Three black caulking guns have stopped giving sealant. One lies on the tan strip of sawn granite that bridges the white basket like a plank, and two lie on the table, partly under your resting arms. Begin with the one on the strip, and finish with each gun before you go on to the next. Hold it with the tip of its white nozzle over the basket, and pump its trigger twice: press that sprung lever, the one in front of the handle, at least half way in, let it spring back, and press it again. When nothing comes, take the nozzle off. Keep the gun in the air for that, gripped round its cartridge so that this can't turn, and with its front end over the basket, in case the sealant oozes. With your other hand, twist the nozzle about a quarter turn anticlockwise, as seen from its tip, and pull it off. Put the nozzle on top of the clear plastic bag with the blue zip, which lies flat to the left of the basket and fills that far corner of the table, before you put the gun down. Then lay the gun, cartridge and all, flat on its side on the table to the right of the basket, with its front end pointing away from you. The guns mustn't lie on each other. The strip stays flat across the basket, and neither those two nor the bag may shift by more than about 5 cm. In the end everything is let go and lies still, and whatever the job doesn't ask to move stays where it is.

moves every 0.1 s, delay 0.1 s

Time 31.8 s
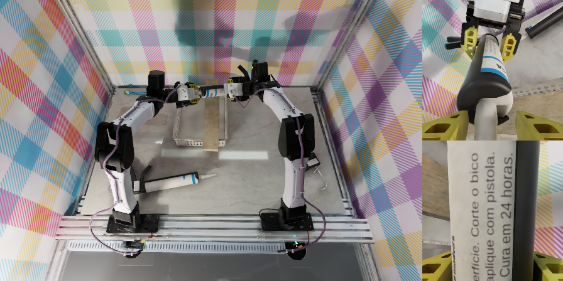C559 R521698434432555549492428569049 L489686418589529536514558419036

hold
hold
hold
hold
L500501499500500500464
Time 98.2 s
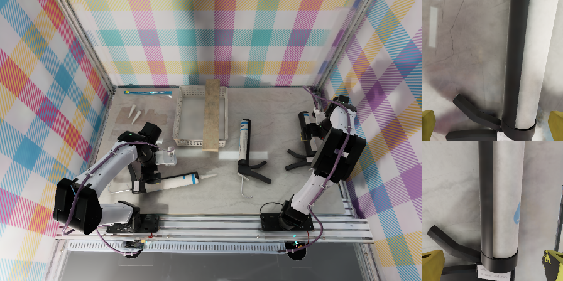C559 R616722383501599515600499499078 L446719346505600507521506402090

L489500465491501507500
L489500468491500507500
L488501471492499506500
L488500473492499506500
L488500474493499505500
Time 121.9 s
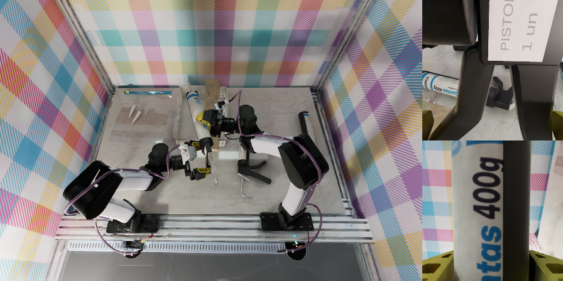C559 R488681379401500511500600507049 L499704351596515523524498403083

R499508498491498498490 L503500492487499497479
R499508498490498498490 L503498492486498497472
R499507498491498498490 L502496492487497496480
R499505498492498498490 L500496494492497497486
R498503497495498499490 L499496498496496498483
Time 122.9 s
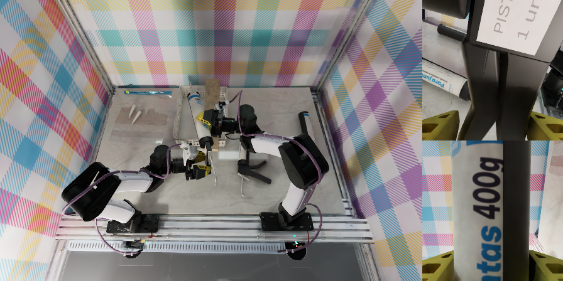C559 R489683379401502512502600500049 L500705347597517517521473406051

R499497498 L498498503503497500490
R499497499 L498498504503497500490
R500497500 L498498504503498500490
R500497500 L499498503
R500497500 L499498503
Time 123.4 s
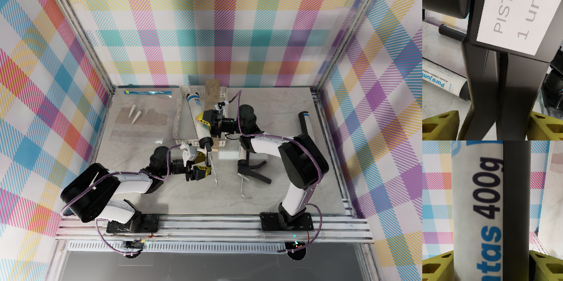C559 R488683379401502511502600501049 L500705346597517519522474406051

R500497500 L499498503
R500498501 L499498503
L499499503
L499499502
L499499502
hold
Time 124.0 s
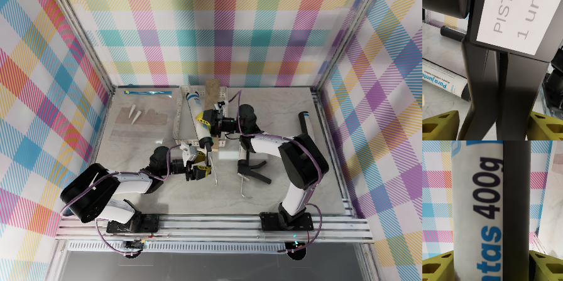C559 R488682379401501510502600502049 L500705346597516519523475406051

hold
hold
L499499504505500501529
L499499506510501502529
L499500506511502503532
R500498501506501500490 L501506502507504506509
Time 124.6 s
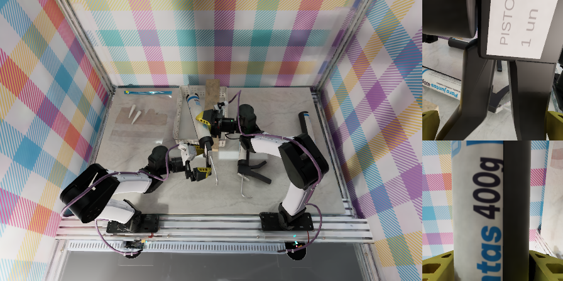C559 R488683378400502510502600496049 L499703349596513524525488404086

R501498502506501500490 L502506502507505507511
R501498502506502500490 L502507502507505507500
R501499502504502500490 L503507500503505506500
L504505498499505504500
L505505496496506503500
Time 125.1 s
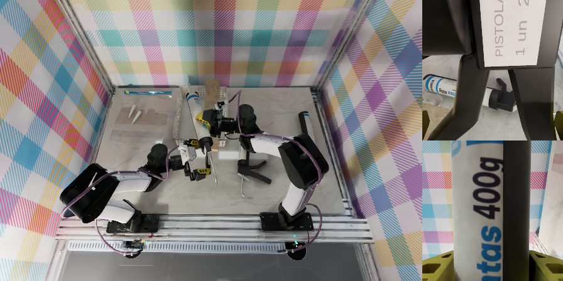C559 R488682379401502511502600502049 L498702351595514526526506404100

L505505495494505502500
L505504495493505502500
L506502494497505503500
L506498493502505504500
L505495492508504504500
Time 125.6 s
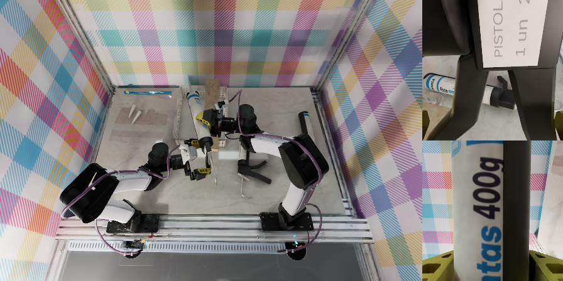C559 R488682379401502511502600503049 L499703352595516526525508403100

L505493492511503504500
L506491490512503504500
R500501498 L506490489512504504500
L502490483503507501500
L498491478494509498500
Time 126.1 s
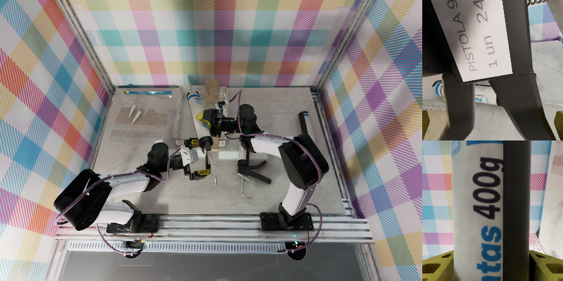C559 R488682379401501511502600500049 L498700350595517528523523406100

L491492479491509497500
L485494478492509497500
L473498478492508498500
L466501474491509499500
L475504474491510500500
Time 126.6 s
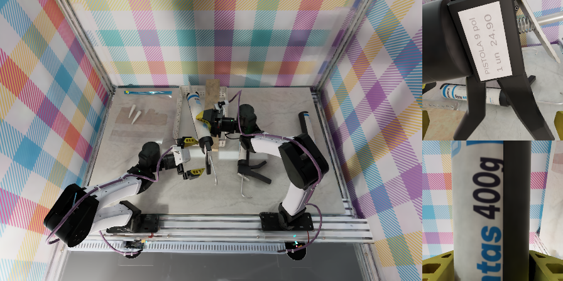C559 R488682379401501511501600500049 L489695349595514529526522406100

R501495498504500498490 L483505477493511501500
R501489497506499497490 L487509481494512502500
R504478492511499493490 L488507492498511503500
R506466488515498491490 L491500501503510503500
R509458486520497489490 L496493506507511502500
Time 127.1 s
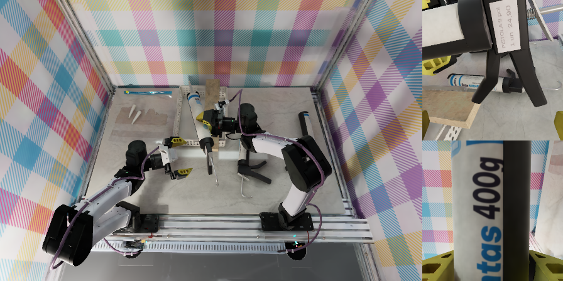C559 R489680377401505511506600505049 L480695350594517529525523406100

R511455485523496487490 L497490511509511502500
R514466487522495485490 L496490512510510502500
R516479489520495483490 L496491512510510502500
R518492494519496482490 L497491511510510502500
R520499498518496481490 L498492510509511502500
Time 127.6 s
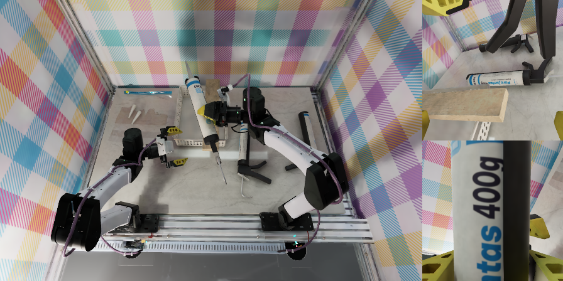C559 R492661372402514510517592536049 L476692360593518531522539410100

R521502504519496481490 L498492510509511502500
R522500507521495482490 L498493509509510501500
R521503513522495483490 L498494509508510501500
R520510518521495482490 L498495509507510501500
R518520525519494481490 L498493510507510501500
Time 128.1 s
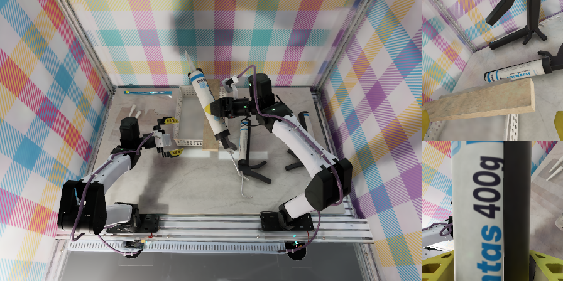C559 R500656374405529513531572562049 L472690369593519532517554418100

R517528529517494480490 L497493510507510501500
R518534531517493480490 L497495509506510501500
R519534531517493481490 L497496509506509500500
R520533531518491482490 L497497508506509500500
R519531532518490483490 L497497508506509500500
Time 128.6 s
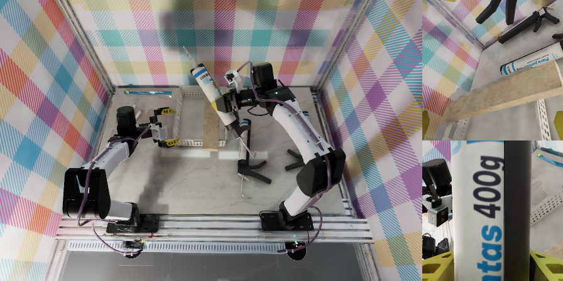C559 R507662386413545520540542582049 L468687379592520534512568428100

R519531532518490483490 L496495510506510500500
R518533532518489483490 L496495511506510499500
R518535531518489483490 L496496511506510499460
R517535531518489484490 L496497509505510499460
R516535531518489484490 L497496510506509499479
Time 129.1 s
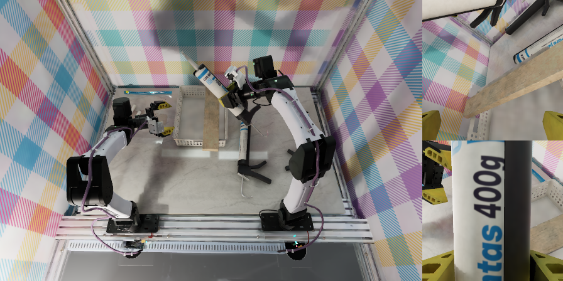C559 R513670400421555526537510592049 L463685389591520536506579439060

R515534531518488484490 L497496510506509498500
R512533532518488484490 L499497511505510498500
R511533532518488484490 L499497512505510499500
R510533532518488484490 L501496513505510499500
R509533533519489484490 L502497512505509499500
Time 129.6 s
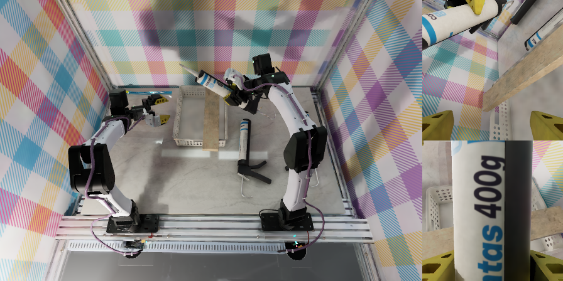C559 R517680411428562532525480595049 L458683399591520537500588452060

R508532536519489484490 L504498512504509499500
R507530538520488484490 L505499513504509499500
R505527540521488484490 L507499513504509499500
R504525537520489486490 L507501511503509498500
R504522530516491488490 L508502506500509498500
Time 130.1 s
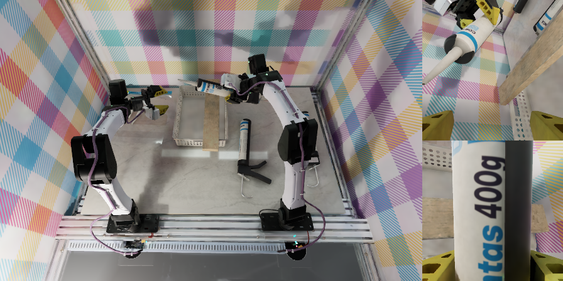C559 R518690423436567538507456589049 L457681408591520537494594466060

R503519526514492490490 L509503504499508497500
R502516524512493491490 L510503501498508497500
R501514522510494492490 L511503500497508497500
R501513520509495493490 L511503500497508497500
R501513517507495494490 L511503499496508496500
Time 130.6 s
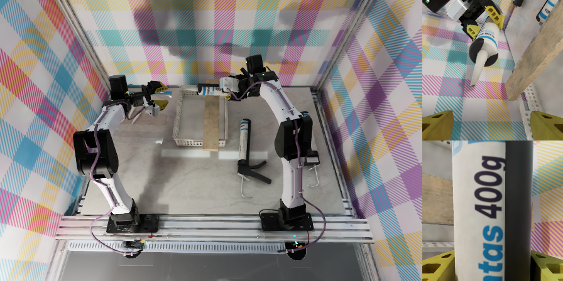C559 R519694429441568543496444583049 L457680412591520537490596473060

R502512515506496495490 L511505497495507496500
R501512515505496496490 L512506496494507496500
R501513515505496496490 L512505497495507496500
R501513515505496496490 L511504498495507496500
R501511513504497496490 L511505497494507496500
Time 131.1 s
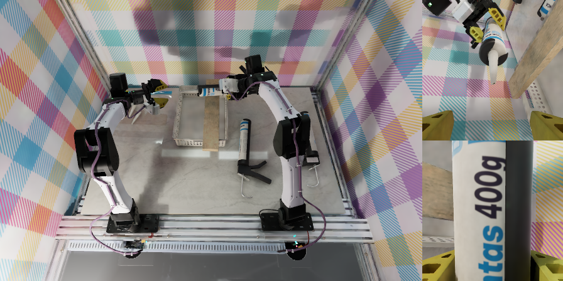C559 R519696432442568545491440579049 L457680414591520537489596476060

R501509511503498497490 L511506495493507496500
R501507510502498498490 L511506493493507496500
R500507509 L511506492492506495500
R500507508 L511506493492506495500
R500509507 L511505493493506495500
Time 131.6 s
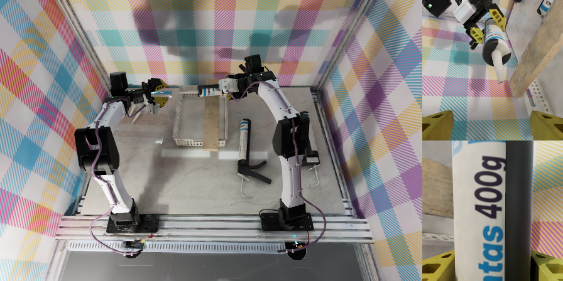C559 R519696433443568546489438578049 L457681415591520537489596476060

R501510505 L510503493494505496500
R501507502 L506500494496504497500
R500503500 L503498496498502498500
R500498499 L500498499
R500496499
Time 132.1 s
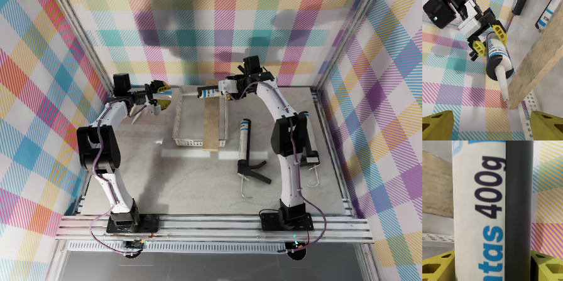C559 R519699435443569545487438578049 L459682413593518531491595470060

R500497499
R500498499
hold
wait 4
L497506506501501499500
L495512511501502497500
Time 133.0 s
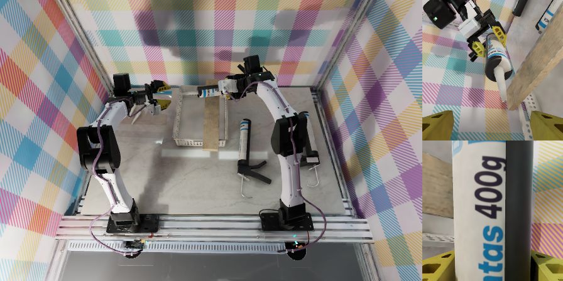C559 R519699435443568545487438577049 L459682413594518530492595470060

L504519518502503496500
L516523522502504495500
L529515520503503496500
L540505516504502497500
L543496513505501498500
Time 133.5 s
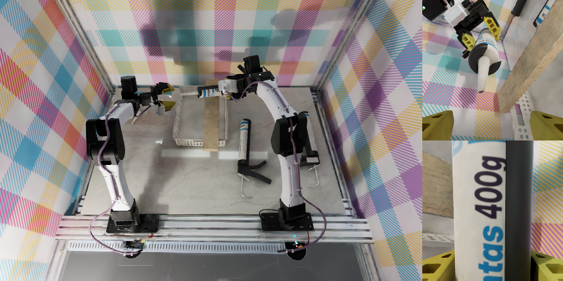C559 R519699435443569545487438578049 L464691419595514526495595468060

L530493513505498500500
L522497515503496500476
L516501516502495501476
L516503515502495501487
L517504513502496501500
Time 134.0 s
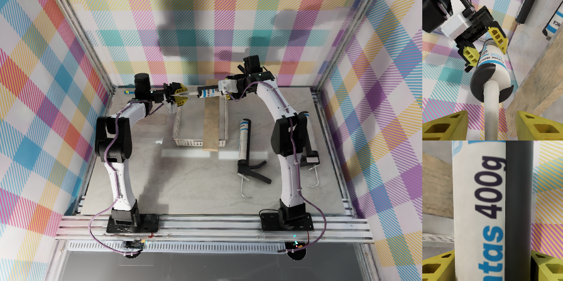C559 R519699434443569545487438578049 L477690422596512523495596471037

L515503511502496501500
L511502511502495501500
L508502511502495501500
L508502510502496501500
L509502510502496500500
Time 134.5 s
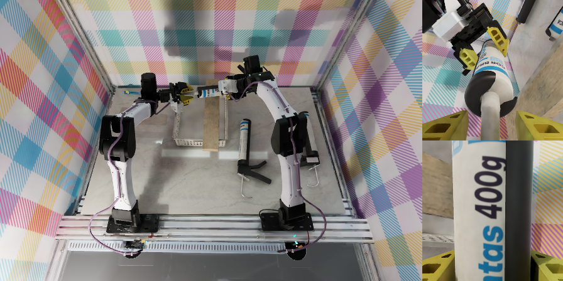C559 R519699434443569545487438578049 L482691423596513524495595471036

L509503509502496500500
L507502509502496500500
L503501508502496501500
L501500508502496501500
L500500507502496501500
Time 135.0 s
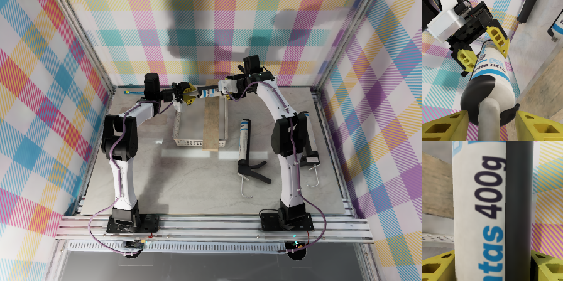C559 R519699434443569545487438578049 L484691424596512524495596471036

L500502507501496501500
L500502506501496501500
L500502505501497501500
L501501503
L501501502
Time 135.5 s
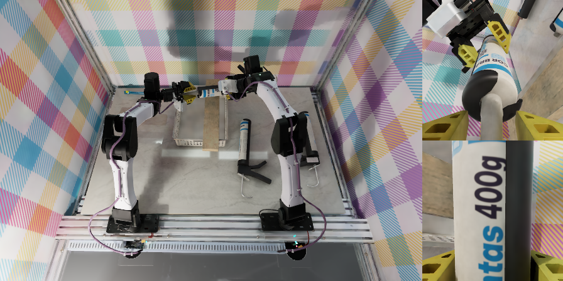C559 R519699434443569545487438578049 L484691425596513527495596471036

hold
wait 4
L499498497
L499498494
L499498494
L499498494
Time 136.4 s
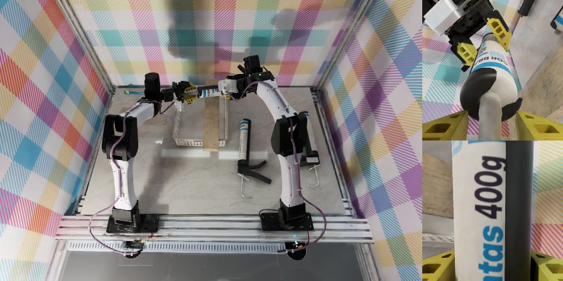C559 R519699434443569545487438578049 L485692426595513528495596472036

L499498494
L499499493
L499498494
L499495495
L499490497
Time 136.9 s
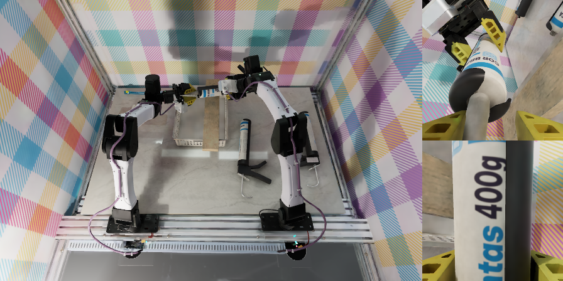C559 R519699434443569545487438578049 L484694425595514527495595470036

L500490497
L500491498
L500495498
hold
L500502500
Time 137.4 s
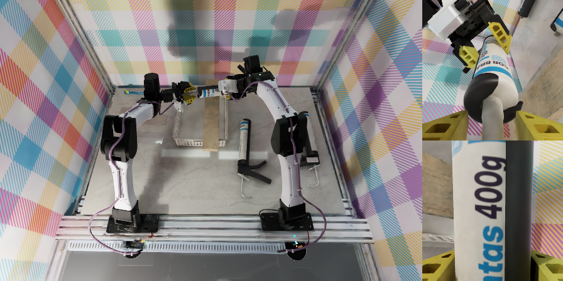C559 R519699434443569545487438578049 L484691424595513528495596472036

L500502500
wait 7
L500502500500500500464
L500502500500500500464
L500501500500500500485
L500501500500500500485
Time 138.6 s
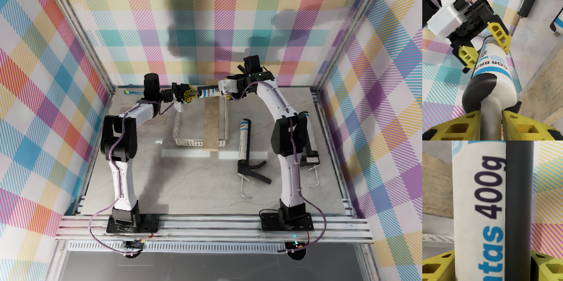C559 R519699434443569545487439578049 L484691424595513527495596472016

L500501500500500500485
L500501500479497494490
L500501500458494488490
L500501500439492483490
L500501500429491480490
L500501501424490479490
L499500501422490478490
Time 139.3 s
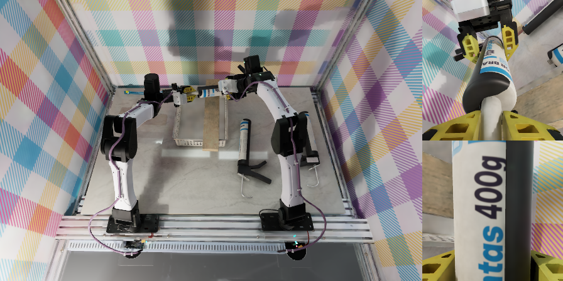C559 R519699434443569545487439578049 L484691424595513527511570429016

L499500501421490478490
L499500501421490478490
L499500501421490478490
L499500501421490478490
L499500501442492484490
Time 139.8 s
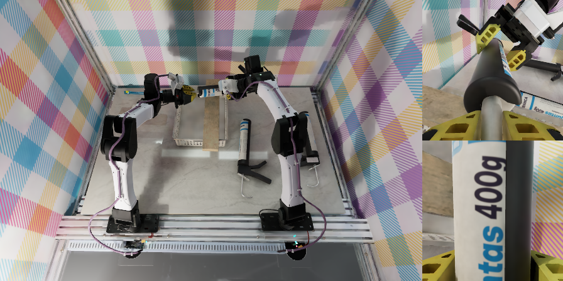C559 R519699435443569545488439578049 L484691425596513526528482406016

L498500501463495490490
L497500501480497495490
L495500501489498497490
L493500500493499499490
L491499499496499499490
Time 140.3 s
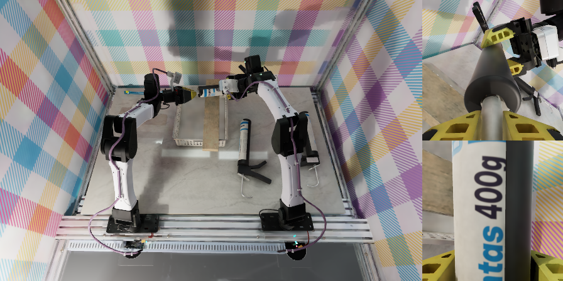C559 R520699435443569545488439578049 L484692425596513526529446421016

L486498496497500499490
L480497495497499499490
L481496497
L481496497
L484493496
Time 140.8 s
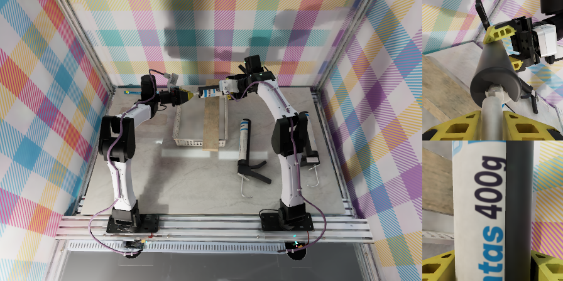C559 R520699435443569545487438578049 L480693424596513526529443423016

L485491495
L484489495
L485488495
L488490496
L489491496
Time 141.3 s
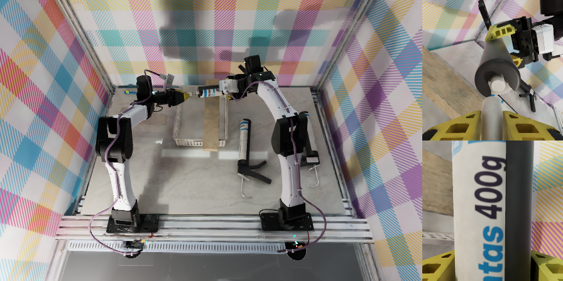C559 R520699435443569545487439578049 L476692423596513526529442424016

L489491496
L488491496
L489491497
L492491498
L494492498
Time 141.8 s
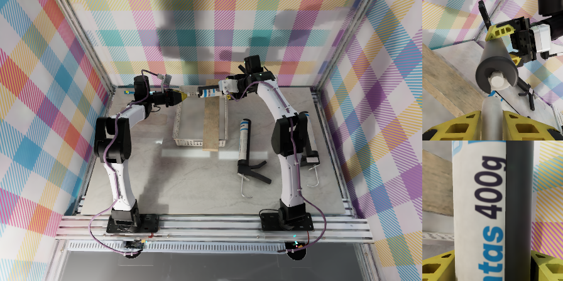C559 R519699435443569545487439578049 L474692422596513526529442424016

L495492498
L495492498
L495492498
L495492498
L496495499
L498499500
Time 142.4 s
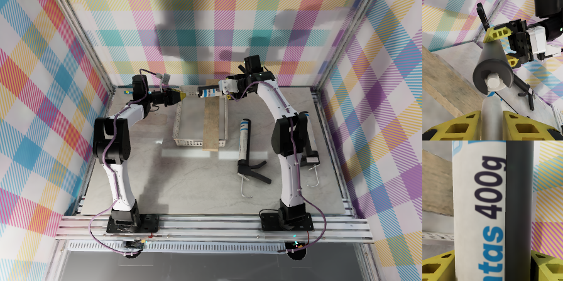C559 R519699435443569545487439578049 L473690422596513526529443423016

hold
L501502500
L501502500
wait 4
R502499500499502501490 L498503501500500501490
R503499500499504501490 L495505501501499502490
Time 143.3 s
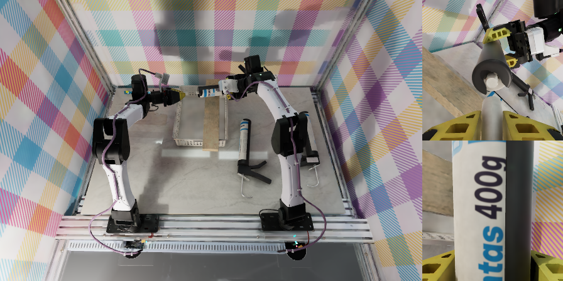C559 R519699435443569545487439578049 L473690421596513526529443423016

R507497500497507502490 L488511502502497503490
R510497500495509502490 L482515503503495504490
R515496499493513502490 L476519503504493506490
R519494499492516502490 L473519504505492507490
R523493499491519502490 L473518505507492508490
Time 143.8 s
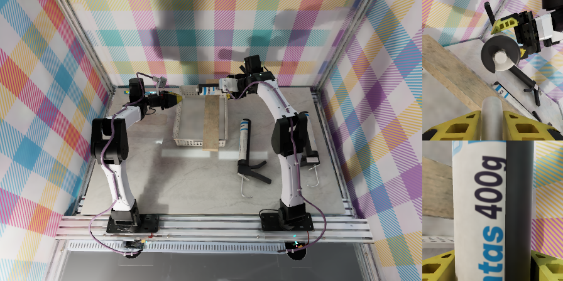C559 R520699435444569546496442581049 L467696421594516530534445423016

R525491498491520502490 L473517505508492508490
R528491497490521502490 L473517505508492509490
R530492496490522502490 L472517504508491509490
R532496496489522502490 L472517504507491510490
R533499495488523501490 L471517504507491510490
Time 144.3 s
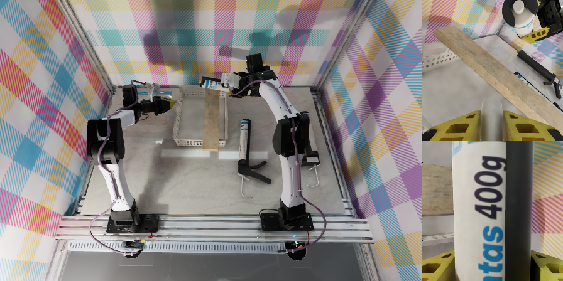C559 R524696437450570551516449585049 L457704421590522538544453423016

R532502495488523501490 L471516505508492510490
R532504494488523501490 L471517505507492510490
R532504493488523501490 L471517504507492510490
R532504492488523500490 L471518504507492510490
R533505492489523500490 L471520503506492510490
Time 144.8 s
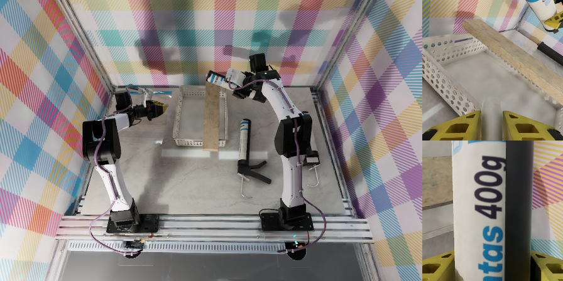C559 R530697437459574554537460584049 L446711421584528547555463425016

R533506491489523500490 L471519504507492510490
R533506489488523500490 L471519505507492511490
R532506489488524500490 L470519505507492511490
R532507488488524499490 L469519506508492511490
R532507486488524499490 L467521506508492511490
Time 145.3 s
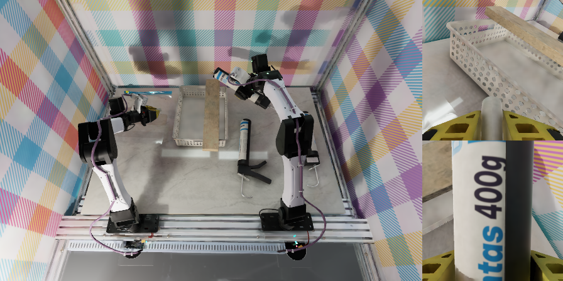C559 R536699437468578554556470577049 L436718420576533555564473428016

R532508485488524499490 L466523506508492512490
R533509483488524499490 L466525506508492512490
R534511483487524498490 L465528505507492513490
R534511482487524498490 L464532504506492513490
R534512482487525498490 L465534504505492512490
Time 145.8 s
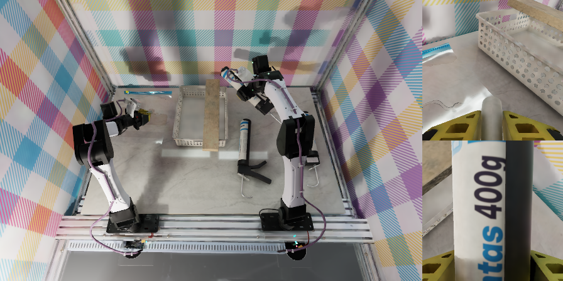C559 R540701435476582552573480565049 L424723420567537565572488432016

R534513482487525498490 L466535503505492511490
R535515482487525498490 L475535503503494509490
R537518481486525497490 L482533504503496507490
R539521482486525497490 L489532505502497505490
R540525483486525497490 L493533504501498504490
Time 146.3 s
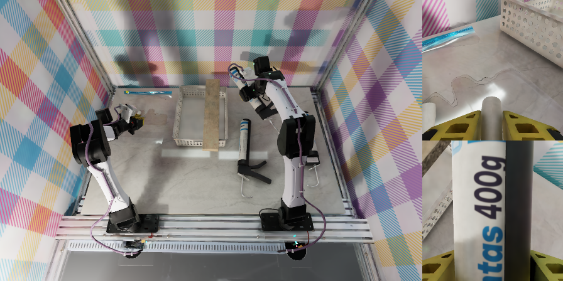C559 R545704434483585550587488548049 L417731420560540569576497436016

R541530484485525497490 L494530503500498503490
R542535485485525497490 L494527503500498502490
R544542487484525498490 L494521503501498502490
R545551489483524498490 L494517502
R546559490483524498490 L495515502500498501523
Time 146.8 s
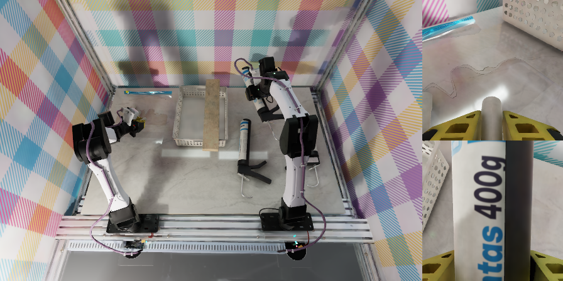C559 R554706435490587549596496527049 L416736420560540570576498435016

R546567491482523498490 L495515502499498501523
R536562489483517496490 L495515502499497501519
R533561490485515496490 L495515502
R532558491486515497490 L495513501
R529559491488513497490 L497500501
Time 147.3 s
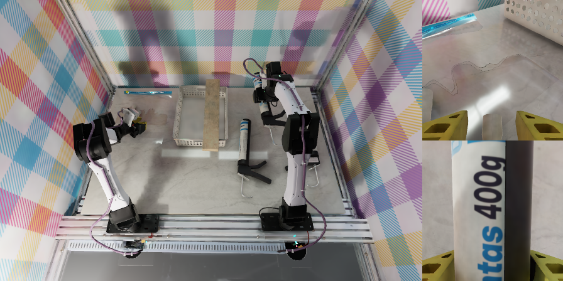C559 R563716436494590544599502511049 L416739420558540570577499436037

R528562490488512496490 L498486500
R524563487487509496490 L499470501
R519562485488507495490 L500455500
R517555486489506495490 L500448501
R516554485489506495490 L500440502
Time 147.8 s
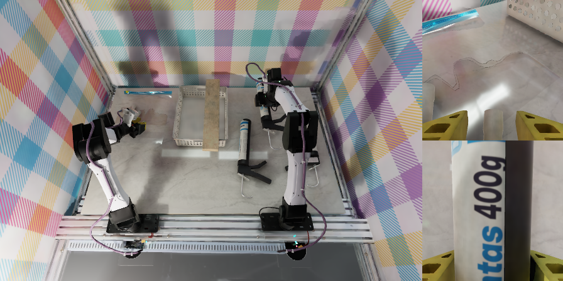C559 R566727437495590542600503505049 L415734420557542571578499437037

R516554485489505495490 L500439502
R516549485489505495490 L500453502
R516550482488505494490 L500465501
R516550482488505494490 L500478500
R516546481488505494530 L501483500
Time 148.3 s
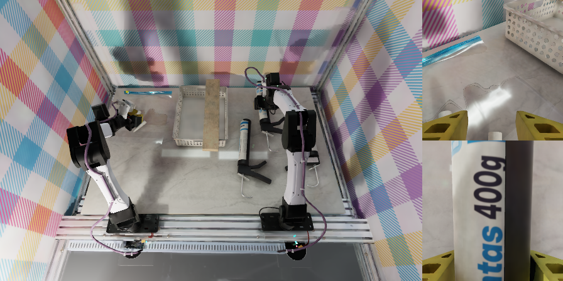C559 R566732438495590543600503504049 L415723420557541571578499437037

R516543481488505494530 L500482501
R516539480488505494526 L500481502
R517542474485505494500 L500481502
R517545470483505494500 L500483503
R517546468482505494500 L500490502
